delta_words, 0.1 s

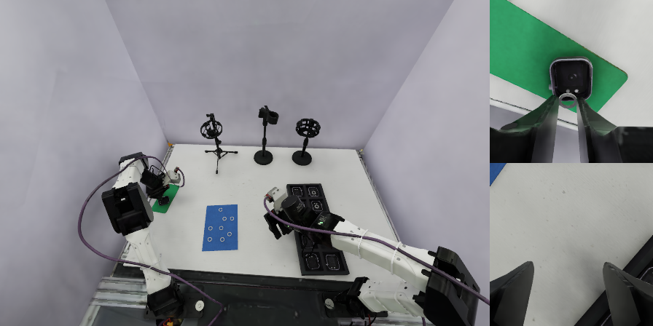R 103 714 326, -44 72 54, 77 -1 64, 63. L -415 781 494, 29 95 10, 33 -1 -94, 16. Camera 832, -2 75 66, 100 3 0

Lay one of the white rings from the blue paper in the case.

R tipaway 0 open 1 L right 1 down 16 away 4 tipaway 1 ccw 3 tipleft 1 close 6
